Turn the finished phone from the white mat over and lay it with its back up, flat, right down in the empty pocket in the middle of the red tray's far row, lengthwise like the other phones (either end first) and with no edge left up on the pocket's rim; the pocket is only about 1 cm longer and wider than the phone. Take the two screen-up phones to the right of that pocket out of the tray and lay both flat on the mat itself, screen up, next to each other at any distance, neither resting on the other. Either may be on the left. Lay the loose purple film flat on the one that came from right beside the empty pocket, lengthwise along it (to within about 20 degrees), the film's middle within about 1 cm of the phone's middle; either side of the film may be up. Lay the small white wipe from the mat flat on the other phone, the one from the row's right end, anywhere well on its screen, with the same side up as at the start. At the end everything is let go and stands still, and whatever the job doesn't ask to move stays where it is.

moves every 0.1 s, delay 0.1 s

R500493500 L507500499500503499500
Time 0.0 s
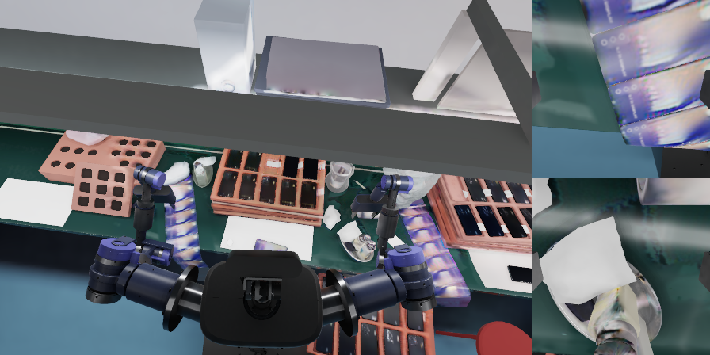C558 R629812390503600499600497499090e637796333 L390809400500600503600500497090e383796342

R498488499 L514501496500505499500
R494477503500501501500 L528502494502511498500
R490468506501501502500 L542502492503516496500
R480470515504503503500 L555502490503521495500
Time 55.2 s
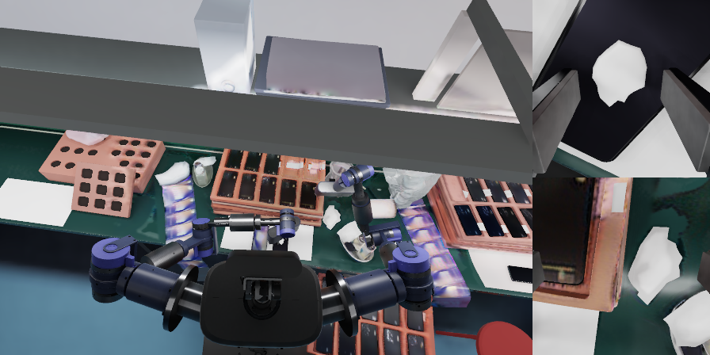C558 R584791407501595531600500497088e624786354 L532837368500600499588500548045e446768360

L500473500
L500461500e502479518
L501457500e503475520
L500456502
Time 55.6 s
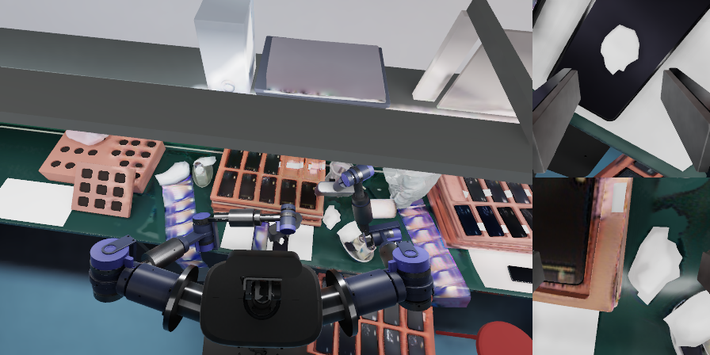C558 R584791407501595531600500497088e624786354 L532822368501600499588500548045e447763363

L500469502
L500482500
L500492499e499488509
L500498500e498491508
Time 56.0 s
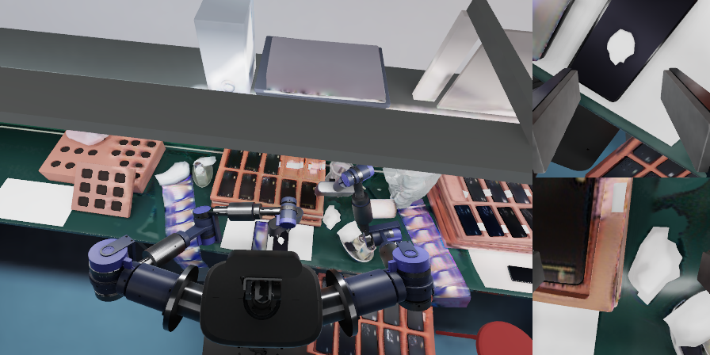C558 R584791407501595531600500497088e624786354 L533812368501600499588500548045e448758367

hold
hold
hold
hold
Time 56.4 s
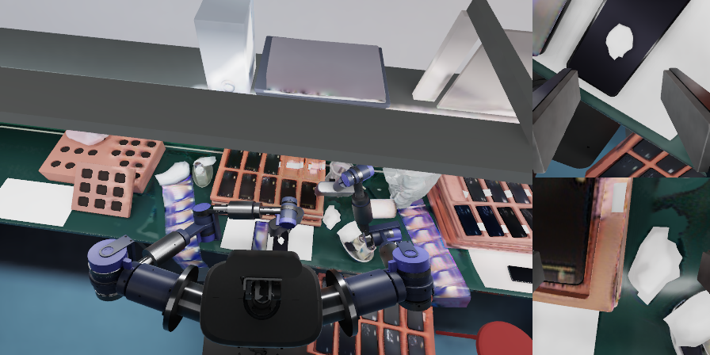C558 R584791407501595531600500497088e624786354 L532812368501600499588500548045e448756368

hold
hold
hold
hold
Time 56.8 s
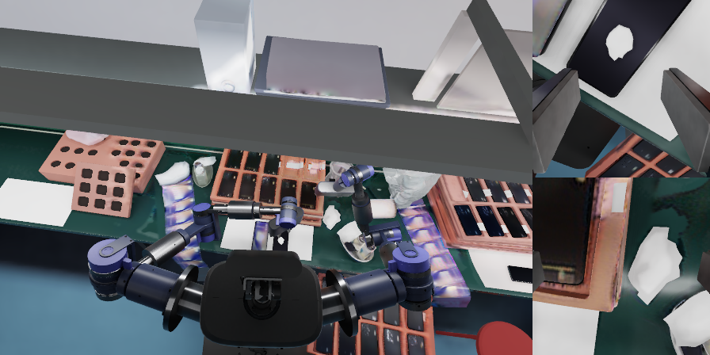C558 R584791407501595531600500497088e624786354 L532812368501600499588500548045e448756368

hold
hold
hold
hold
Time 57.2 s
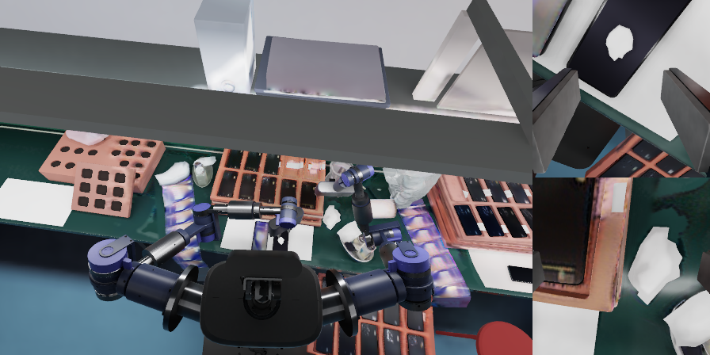C558 R584791407501595531600500497088e624786354 L532812368501600499588500548045e448756368

hold
hold
hold
hold
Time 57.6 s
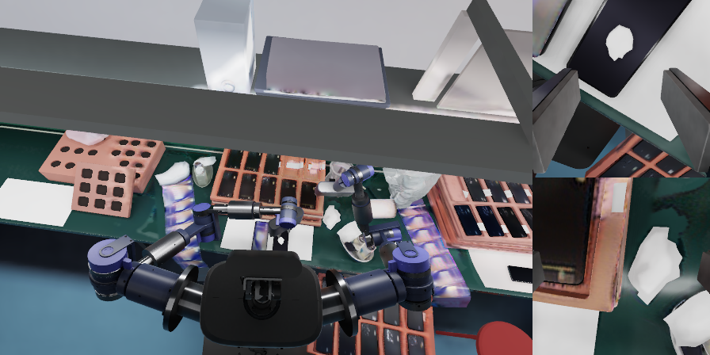C558 R584791407501595531600500497088e624786354 L532812368501600499588500548045e448756368

done
